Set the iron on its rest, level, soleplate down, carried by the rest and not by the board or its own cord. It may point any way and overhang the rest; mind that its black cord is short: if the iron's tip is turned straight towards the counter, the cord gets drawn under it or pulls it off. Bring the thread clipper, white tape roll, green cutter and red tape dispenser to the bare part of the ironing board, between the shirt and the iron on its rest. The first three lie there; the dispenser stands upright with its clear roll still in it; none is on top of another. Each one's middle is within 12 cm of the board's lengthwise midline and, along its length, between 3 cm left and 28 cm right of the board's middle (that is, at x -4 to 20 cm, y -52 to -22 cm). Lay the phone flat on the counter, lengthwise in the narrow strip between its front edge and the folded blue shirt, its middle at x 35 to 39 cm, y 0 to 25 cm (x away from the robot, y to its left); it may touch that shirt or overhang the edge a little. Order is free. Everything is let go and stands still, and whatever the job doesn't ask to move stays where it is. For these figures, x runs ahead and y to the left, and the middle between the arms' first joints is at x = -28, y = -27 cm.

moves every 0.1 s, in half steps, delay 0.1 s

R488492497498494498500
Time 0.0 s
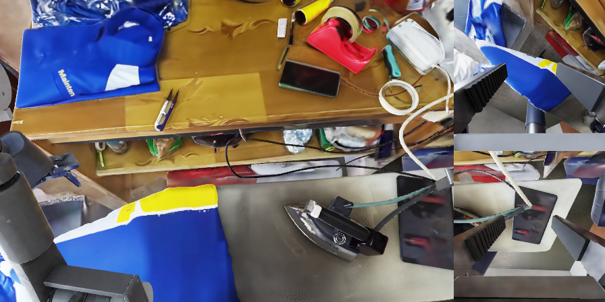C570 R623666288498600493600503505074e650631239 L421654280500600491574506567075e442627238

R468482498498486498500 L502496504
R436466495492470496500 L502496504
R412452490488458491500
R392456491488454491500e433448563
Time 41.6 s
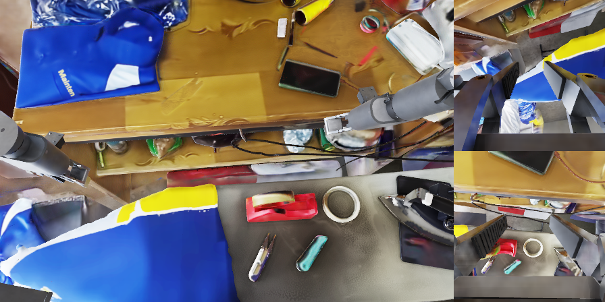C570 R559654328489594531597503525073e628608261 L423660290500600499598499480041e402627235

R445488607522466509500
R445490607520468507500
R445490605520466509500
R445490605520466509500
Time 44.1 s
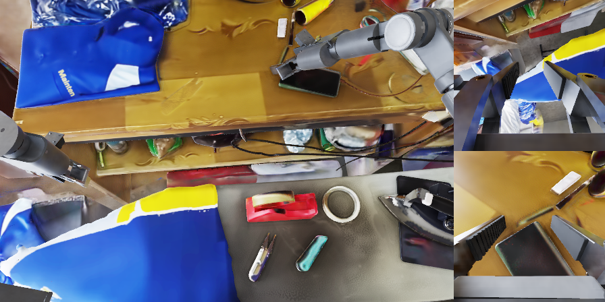C570 R535670371463582543576501564073e607600263 L423660290500600499598499480041e402627235

R493506478494500496500
R494500468494492496500
R494502458494484494500
R493498450494472492500
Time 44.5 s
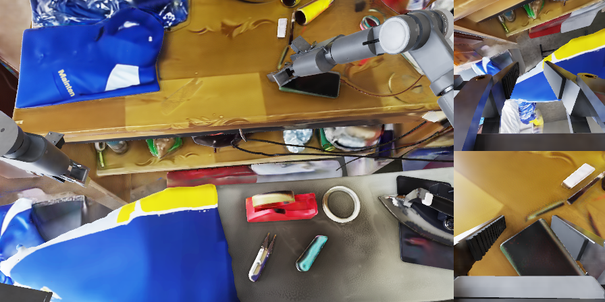C570 R533671362463586536570500571073e607601263 L423660290500600499598499480041e402627235

R491496443492464492500
R496498458494474494500
R497500474496484496500
R502488490498492498500
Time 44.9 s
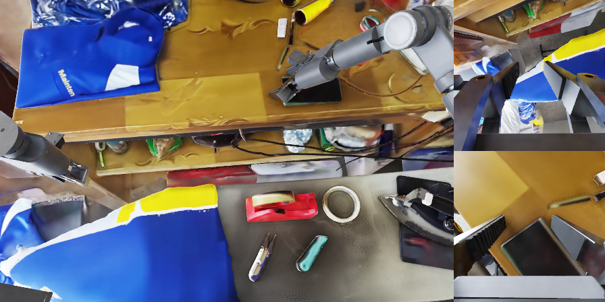C570 R533671354461589525556501583073e610601263 L423660290500600499598499480041e402627235

R506470502
R530460502506502508500
R552456497511506515500
R589480490521510523500
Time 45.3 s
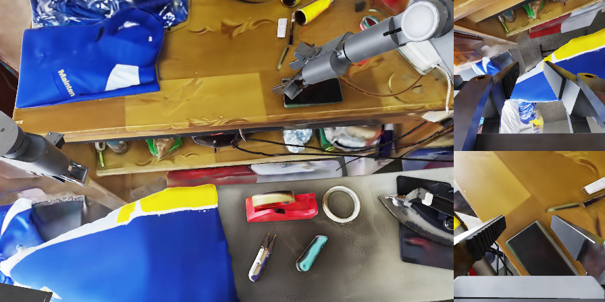C570 R537662354456585530558501582073e620607260 L423660290500600499598499480041e402627235

R607494487526512531500
R617512480525512529500
R607516477521512527500e610598389
R583526476515510523500e573578400
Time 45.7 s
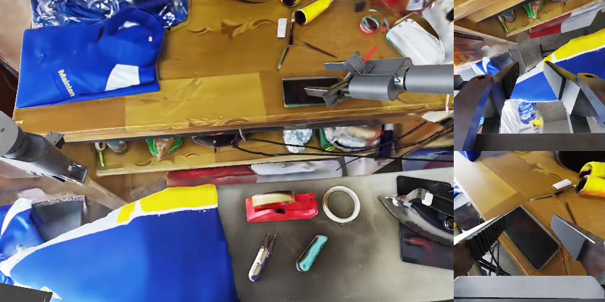C570 R558660351440563550564500577073e647628242 L423660290500600499598499480041e402627235

R561532475513510519500
R539530478507506512500
R525528481504504506500
R512514493
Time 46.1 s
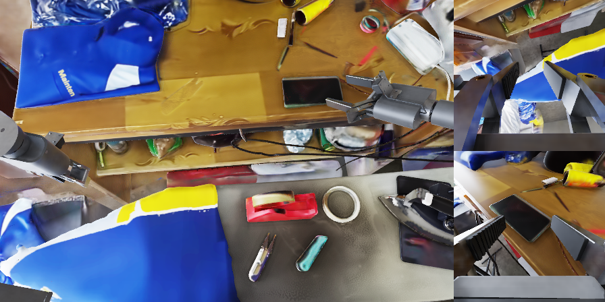C570 R565664347437554556567501574073e655636231 L423660290500600499598499480041e402627235

R504506496
hold
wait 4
R498510500500504500500
R498520500500508500500
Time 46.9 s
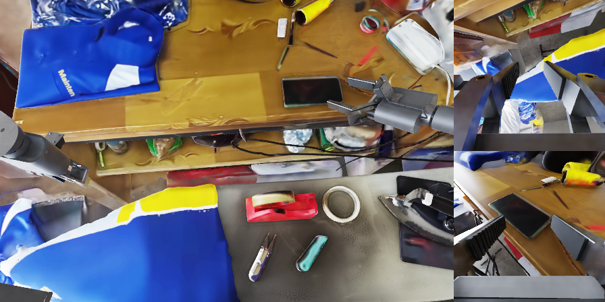C570 R565665347438554557568501573073e655638228 L423660290500600499598499480041e402627235

R498524496500508500500
R500522496500508500500
R492514504
R481504511
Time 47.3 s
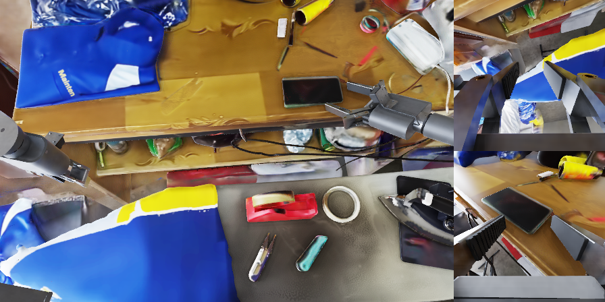C570 R564669347441554560572501569073e653640227 L423660290500600499598499480041e402627235

R467500510500496502500
R456496506500494502500
R438498499500490502500
R422498494500488502500
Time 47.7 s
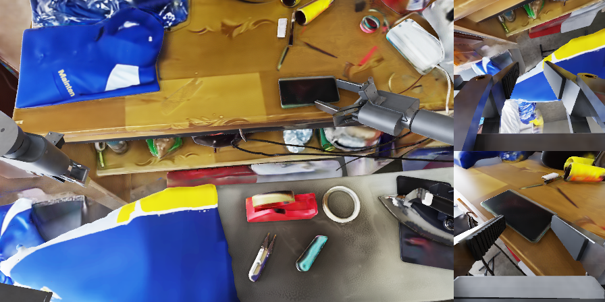C570 R556670348438553558569501572073e647640229 L423660290500600499598499480041e402627235

R420498494500490500500
R418494496500492500500
R418494492500494502500
R418494490
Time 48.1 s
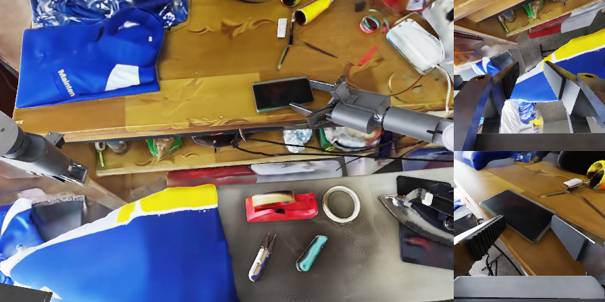C570 R540669347435553554564501577073e638639233 L423660290500600499598499480041e402627235

R419498486500496502500
R417496484
R417498484e436504499
R417496482e436504497
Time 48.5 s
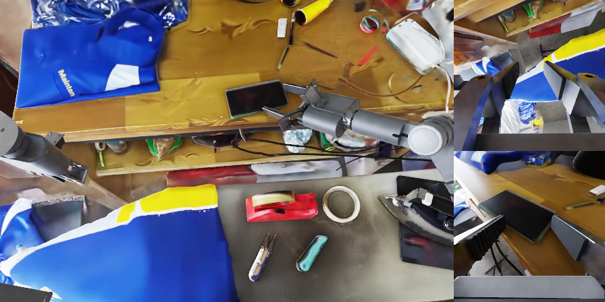C570 R521669344434553553563501578073e625640234 L423660290500600499598499480041e402627235

R415496478
R419496480
R417498478
R417496478
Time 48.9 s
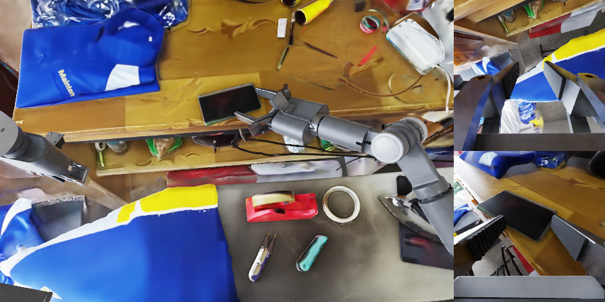C570 R507670341434553553563501577074e614640234 L423660290500600499598499480041e402627235

R417498476
R417500476502502502500
R417500478502504504500
R417498476500504504500
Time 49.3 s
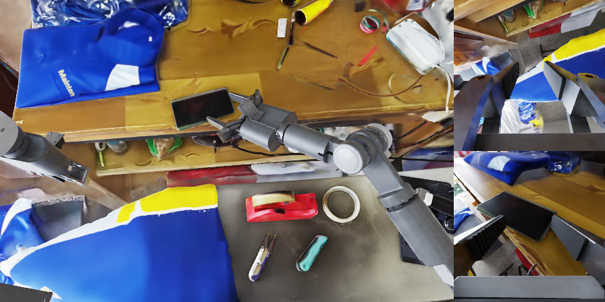C570 R491670337435552555565501576074e601638232 L423660290500600499598499480041e402627235

R419498480500506502500
R419496486502506502500e442478497
R419494486502506504500e448474501
R423494486504506502500
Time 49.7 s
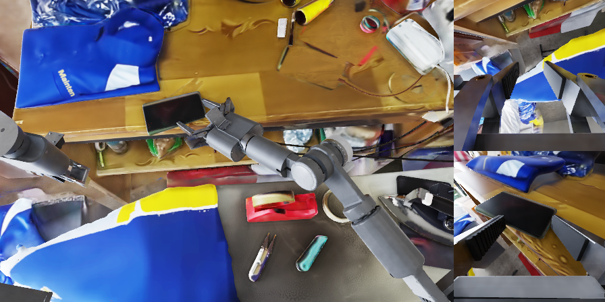C570 R473670335437550560570500572074e587635229 L423660290500600499598499480041e402627235

R431496485502504502500
R439496485500504504500e458472502
R452494492e472474509
R462490496502502500500
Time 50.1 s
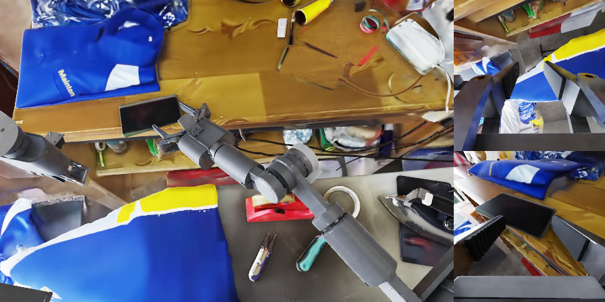C570 R463670333438549562572501570074e580630229 L423660290500600499598499480041e402627235

R470494497
R474496495
R480496499502502500500
R482496501
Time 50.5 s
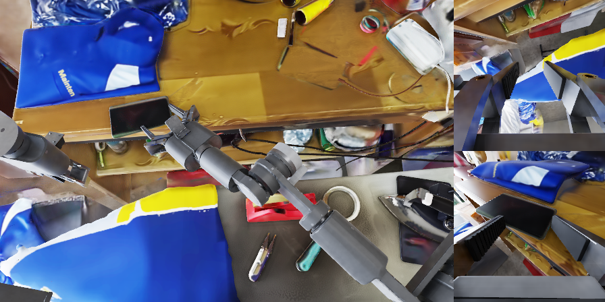C570 R458670332440548564574504567074e577626232 L423660290500600499598499480041e402627235

R490496501
R498496502
R500498500
hold
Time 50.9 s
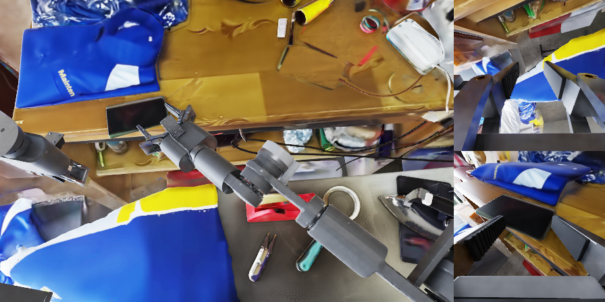C570 R456669332440548564573502568074e579623236 L423660290500600499598499480041e402627235

R508490494
R517482487
R531462480500500498500
R543444472498500498500
R575440488492500494500e574500546
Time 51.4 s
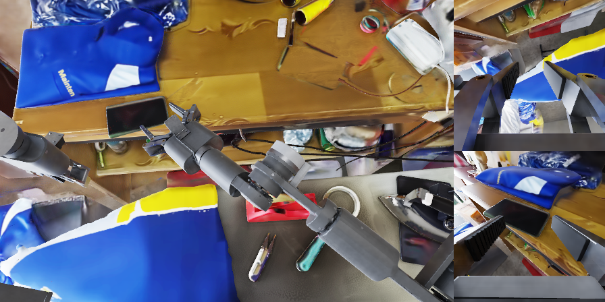C570 R462660328440549564573501568074e586625238 L423660290500600499598499480041e402627235

R606446507487500485500e585476568
R617444522489500483500
R611448518487502485500
R593458515489502487500
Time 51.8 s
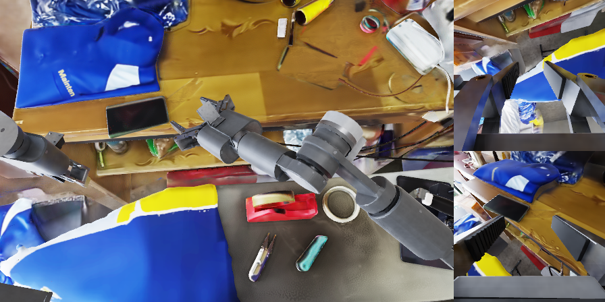C570 R485652327447563556574502568074e599623247 L423660290500600499598499480041e402627235

R575462514493500490500
R552476509494500494500
R532484508496502496500
R514494503e513488511
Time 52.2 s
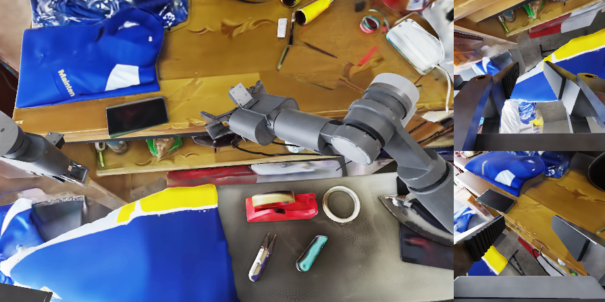C570 R496646329451569553574501567074e606618253 L423660290500600499598499480041e402627235

R502496502e510492506
hold
hold
hold
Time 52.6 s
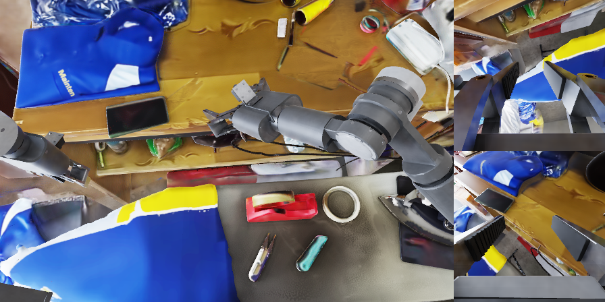C570 R496645329451569553574501567074e607617254 L423660290500600499598499480041e402627235

hold
hold
hold
hold
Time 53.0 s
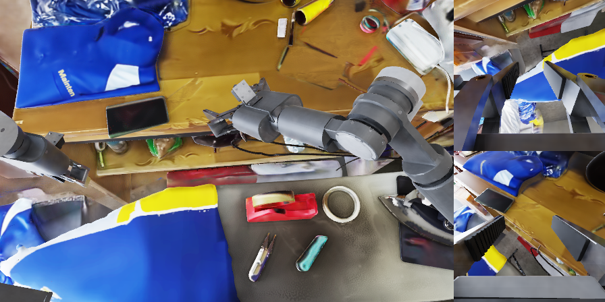C570 R496645329451569553574501567074e607617254 L423660290500600499598499480041e402627235

hold
hold
hold
hold
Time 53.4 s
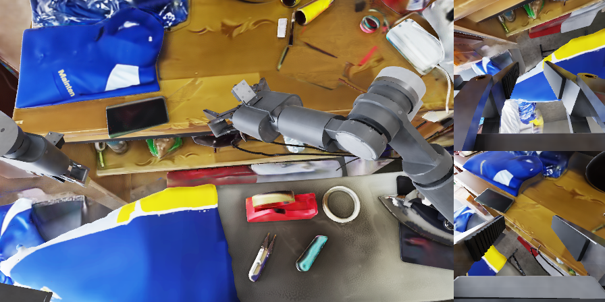C570 R496645329451569553574501567074e607617254 L423660290500600499598499480041e402627235

hold
hold
